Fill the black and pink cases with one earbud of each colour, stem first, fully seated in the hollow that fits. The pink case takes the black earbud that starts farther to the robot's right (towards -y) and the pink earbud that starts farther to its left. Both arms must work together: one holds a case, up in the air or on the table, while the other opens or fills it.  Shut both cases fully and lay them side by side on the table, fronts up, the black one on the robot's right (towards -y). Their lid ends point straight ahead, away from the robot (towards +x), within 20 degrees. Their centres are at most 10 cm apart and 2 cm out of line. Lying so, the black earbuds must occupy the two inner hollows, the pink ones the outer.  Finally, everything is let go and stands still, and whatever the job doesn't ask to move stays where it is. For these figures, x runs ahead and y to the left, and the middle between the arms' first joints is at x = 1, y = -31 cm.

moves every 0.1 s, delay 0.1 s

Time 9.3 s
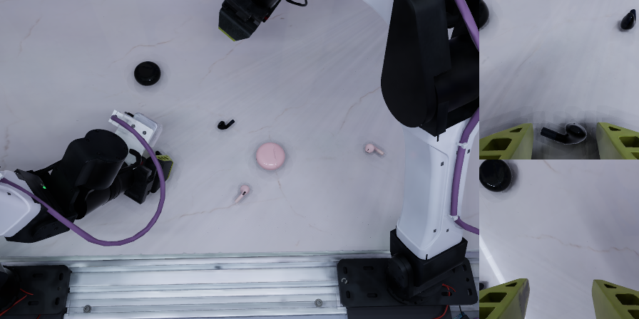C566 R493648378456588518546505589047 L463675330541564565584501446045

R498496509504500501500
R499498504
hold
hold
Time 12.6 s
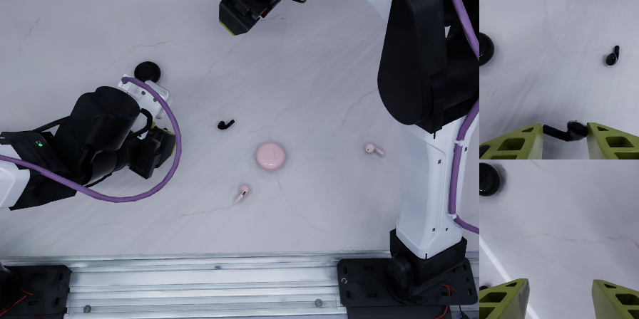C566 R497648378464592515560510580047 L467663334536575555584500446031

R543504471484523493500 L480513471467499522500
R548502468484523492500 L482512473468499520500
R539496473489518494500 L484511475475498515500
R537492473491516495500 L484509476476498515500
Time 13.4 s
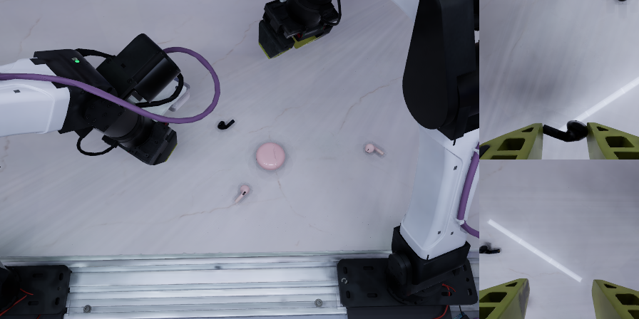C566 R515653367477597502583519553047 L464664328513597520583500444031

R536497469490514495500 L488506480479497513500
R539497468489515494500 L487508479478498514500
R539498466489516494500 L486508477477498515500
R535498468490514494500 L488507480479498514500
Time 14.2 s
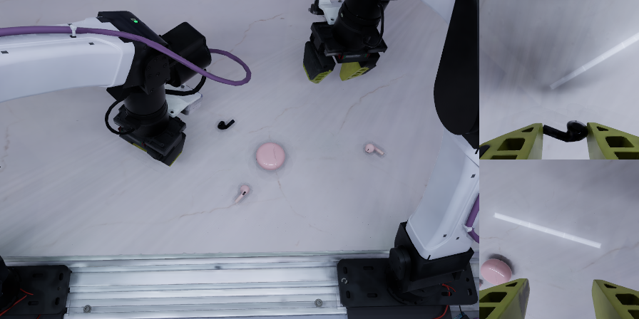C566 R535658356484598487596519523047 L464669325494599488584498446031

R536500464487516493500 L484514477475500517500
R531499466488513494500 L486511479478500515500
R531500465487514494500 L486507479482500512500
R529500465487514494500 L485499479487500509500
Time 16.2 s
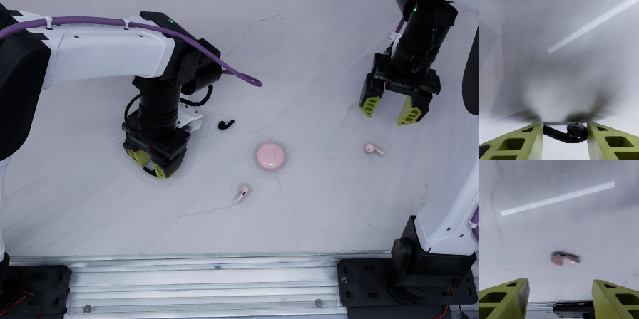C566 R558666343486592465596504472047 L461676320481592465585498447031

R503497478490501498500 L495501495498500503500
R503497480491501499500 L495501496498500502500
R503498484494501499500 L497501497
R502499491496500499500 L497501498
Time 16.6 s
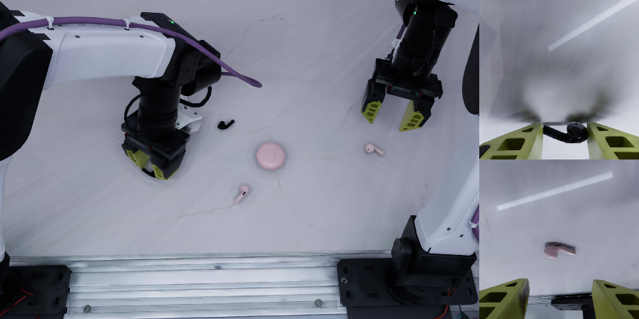C566 R559666339486590459596502471047 L461676319480591464585498447031

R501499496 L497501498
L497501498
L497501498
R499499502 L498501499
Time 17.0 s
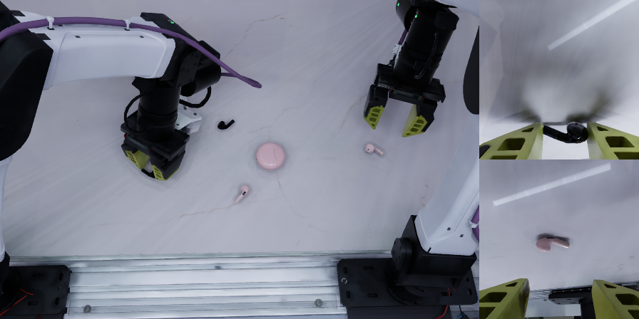C566 R560666336487589456596500471047 L460676319480591464585498447031

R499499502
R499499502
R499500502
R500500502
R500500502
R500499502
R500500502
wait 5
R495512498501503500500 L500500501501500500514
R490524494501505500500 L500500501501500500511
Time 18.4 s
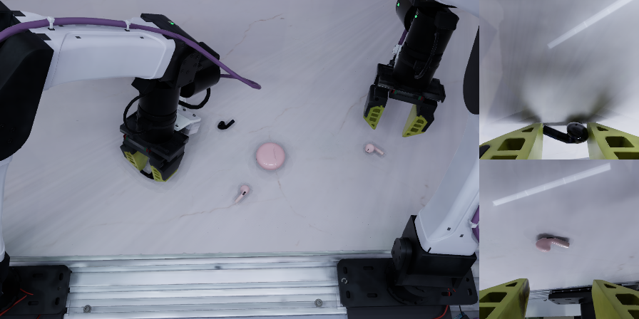C566 R560666336487589456596500471047 L460676319479591463585498447033

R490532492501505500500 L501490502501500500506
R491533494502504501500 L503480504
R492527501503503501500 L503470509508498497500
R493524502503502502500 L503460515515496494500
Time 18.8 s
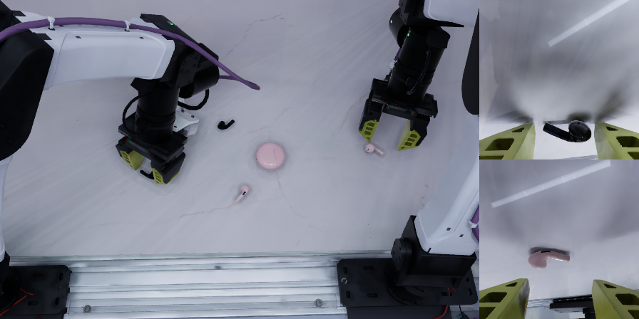C566 R559672333488589456595497468047 L459675318478590462585498447042

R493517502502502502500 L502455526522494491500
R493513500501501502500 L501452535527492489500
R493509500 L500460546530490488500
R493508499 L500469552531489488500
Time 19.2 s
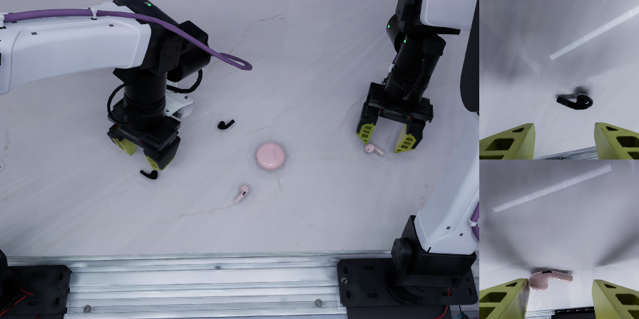C566 R559675334488590458595497468047 L459667323485596474587500450042

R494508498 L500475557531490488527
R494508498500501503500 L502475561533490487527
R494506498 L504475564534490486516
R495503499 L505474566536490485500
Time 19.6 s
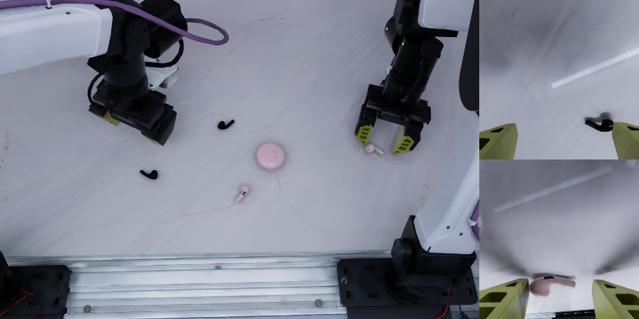C566 R558677334487590457595498468047 L455665335493600494591504458068

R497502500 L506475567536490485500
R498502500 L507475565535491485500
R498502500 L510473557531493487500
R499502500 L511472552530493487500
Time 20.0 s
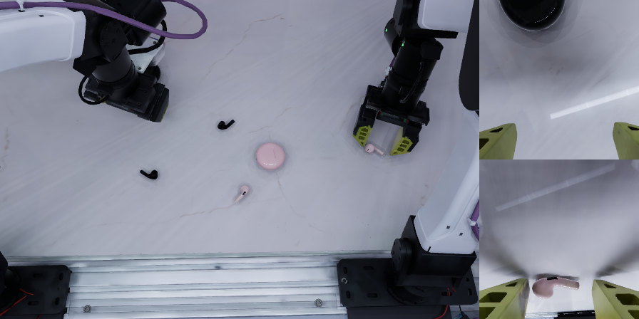C566 R558677334486589457594499467047 L452667348500599516594505467069

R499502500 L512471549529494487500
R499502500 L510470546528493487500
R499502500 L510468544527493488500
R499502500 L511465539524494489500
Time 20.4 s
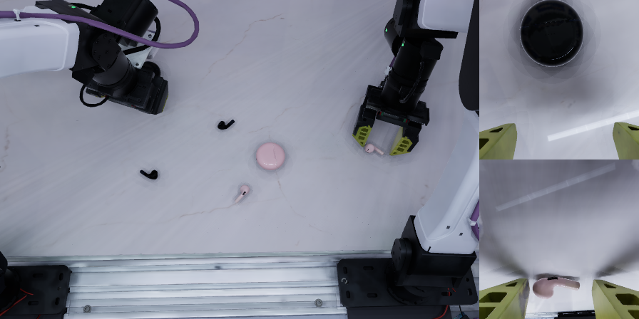C566 R558677333486589457594499467047 L452669353503596527595505470069

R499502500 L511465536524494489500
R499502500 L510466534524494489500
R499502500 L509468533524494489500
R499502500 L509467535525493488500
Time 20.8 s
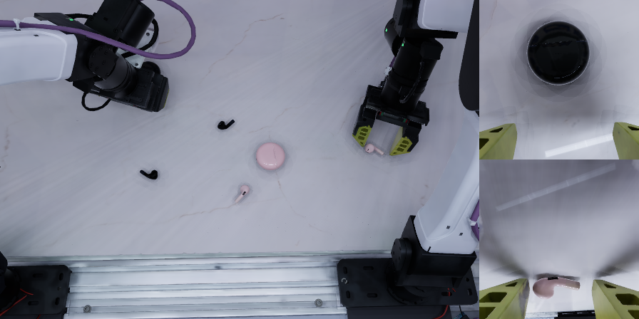C566 R558677333486589457594499467047 L452671356505594535596505472069

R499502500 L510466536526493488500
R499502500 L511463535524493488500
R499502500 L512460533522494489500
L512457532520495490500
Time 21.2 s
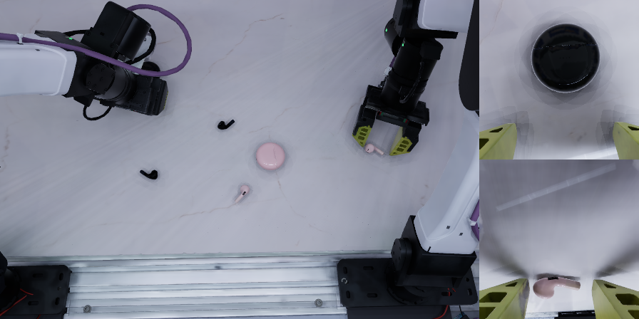C566 R558677333486589457594499467047 L452674358507590542597505475069

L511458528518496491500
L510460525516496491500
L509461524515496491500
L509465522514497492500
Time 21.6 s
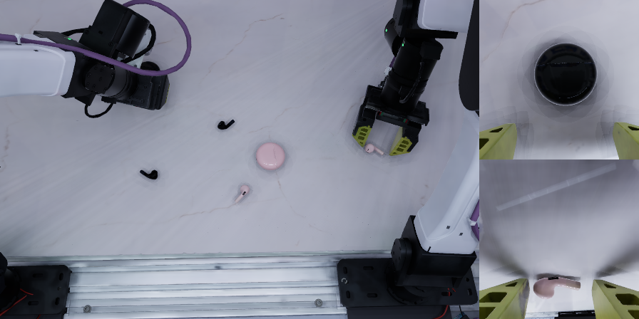C566 R558677333485589457594500467047 L453670361509587549597503477069

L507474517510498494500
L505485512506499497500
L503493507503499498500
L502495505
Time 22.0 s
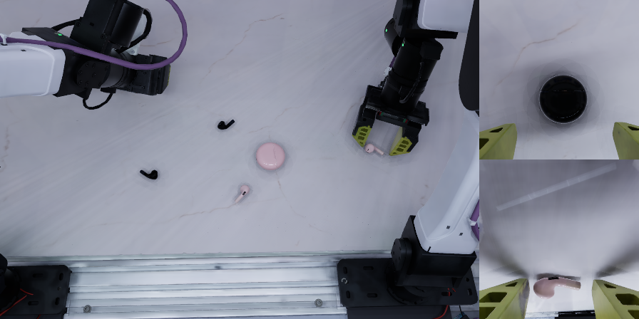C566 R557677333485589457594500467047 L454665365511582555598501479069

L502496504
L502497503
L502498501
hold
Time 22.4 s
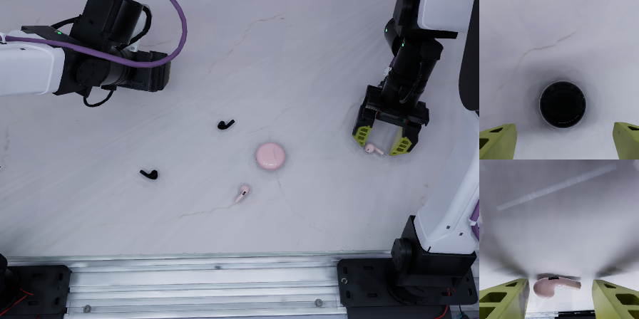C566 R557677333485589457594500467047 L455663366512581557598500479069

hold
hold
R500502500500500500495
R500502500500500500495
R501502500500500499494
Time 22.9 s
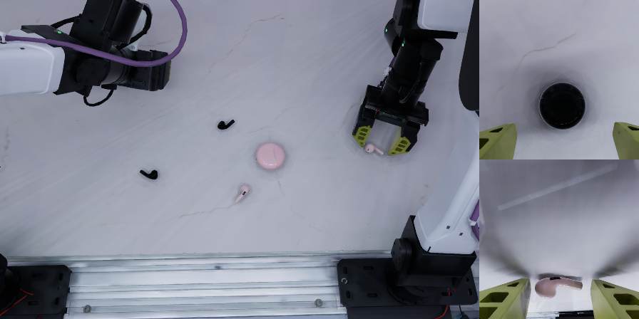C566 R557677334485589458594500466043 L455663366512581557598500479069

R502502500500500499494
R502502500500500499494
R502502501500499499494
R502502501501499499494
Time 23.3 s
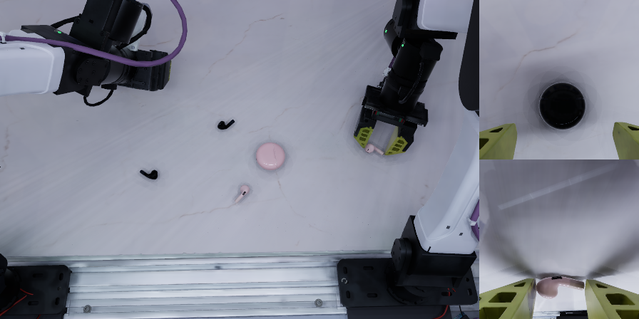C566 R557677333484589457594501466035 L455663366512581557598500479069

R502501501501499499494
R502502502501499499494
R502502502501499499495
R502502502501499499495
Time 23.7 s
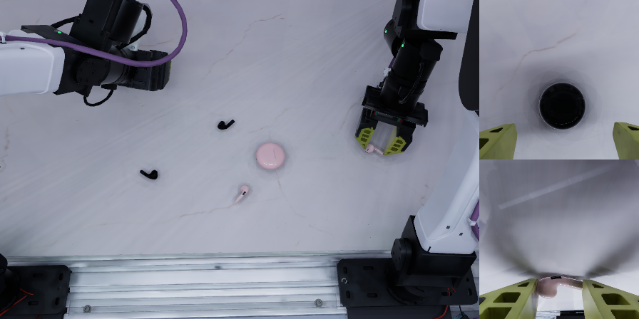C566 R557677333484589457594501466032 L455663366512581557598500479069

R502502502501499499507
R502501502
R502501502
R502502502
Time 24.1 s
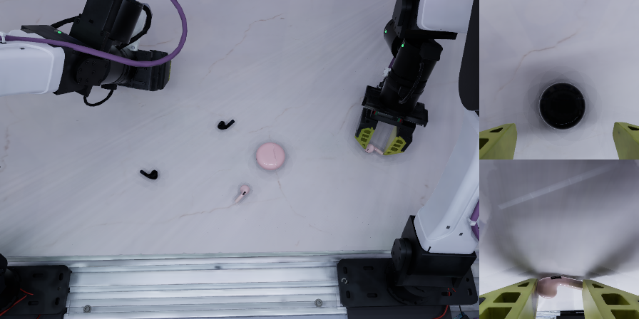C566 R557677333484589457594501466032 L455663366512581557598500479069

R502502502
R502502502
R502501502
R502501502
R502495504506495502500 L500514506
R501489506511490505500 L501528512
R501489506511490505500 L502528512
R500485511515487507500 L500532511
R498480516518485510500 L500527511
R496477522522483512500 L501524511
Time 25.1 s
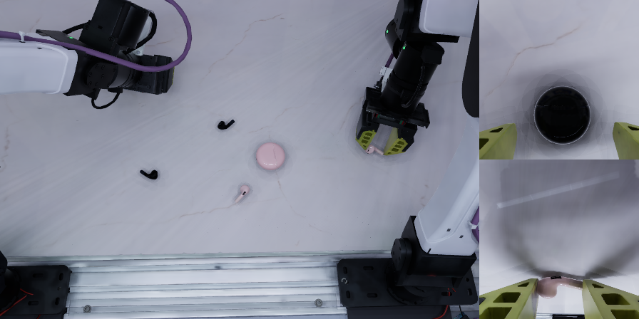C566 R556676334483591463597508477032 L455670369511581557598500480069

R495475524523482513500 L500524508
R494477525523481513500 L500518504
R494478526522481514500 L500513503
R494480528523481514500 L499512501
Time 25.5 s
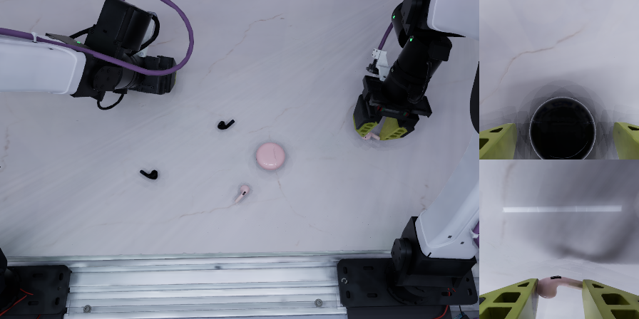C566 R553672339477594476597523496032 L456673371511581558598500481069

R494479530524482514500 L499513500
R493479534525481514500 L498513500
R492478536526481514500 L498514499
R492478538527481514500 L498512498
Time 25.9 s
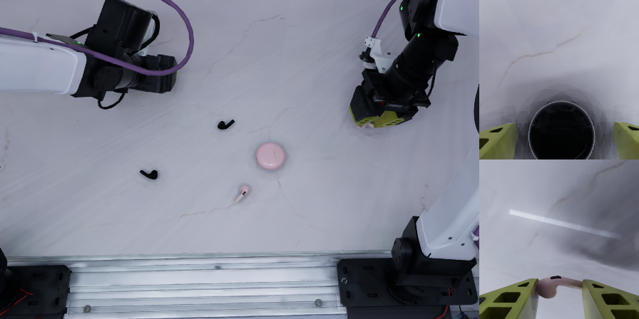C566 R551671344468594485593534516032 L455674371511581558598500481069

R492477541528481514500 L499509497
R492477544528481514500 L500505497
R492477546529481514500 L500503498
R492480546529481515500 L500502499
